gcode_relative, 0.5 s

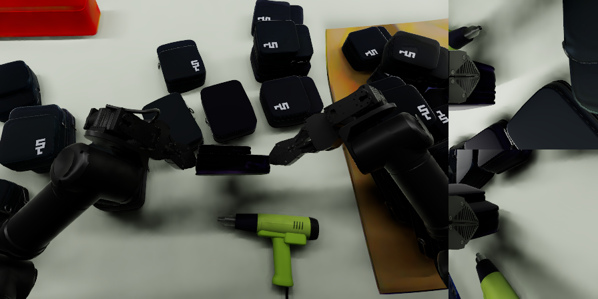R 414 -71 125, -20 67 -71, -93 -36 -8, 0. L 398 139 136, -1 -50 -87, 97 -22 12, 0. Camera 160 47 779, 39 1 -92, 3 -100 0

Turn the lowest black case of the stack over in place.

T1 G91 G1 X-9.5 Y12.4 Z-45.4 A-4.7 B16.3 C-10.1 S0.0
T2 G91 G1 X-4.8 Y13.1 Z-46.2 A0.0 B9.2 C4.2 S0.0
